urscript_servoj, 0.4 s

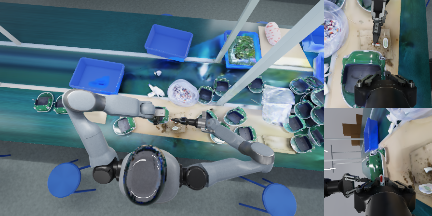R joints -151 -18 77 103 134 -33 -35, 351 -107 154, 11 95 -28, -10 -27 -96, 10. L joints 112 70 -75 -120 -102 36 7, 324 -12 162, 2 -24 -97, -100 -5 0, 12. Camera 74 -39 1262, 31 2 -95, 9 -100 1
servoj([-2.6420, -0.3152, 1.3518, 1.8041, 2.3405, -0.5808, -0.6145]) # right
rq_move(229) # right
servoj([1.9561, 1.2237, -1.3172, -2.0945, -1.7727, 0.6272, 0.1277]) # left
rq_move(225) # left

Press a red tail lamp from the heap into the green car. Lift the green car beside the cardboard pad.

servoj([-2.6596, -0.3236, 1.3510, 1.8135, 2.3417, -0.5293, -0.6215]) # right
rq_move(255) # right
servoj([1.9549, 1.2248, -1.3152, -2.0945, -1.7727, 0.6255, 0.1283]) # left
rq_move(255) # left
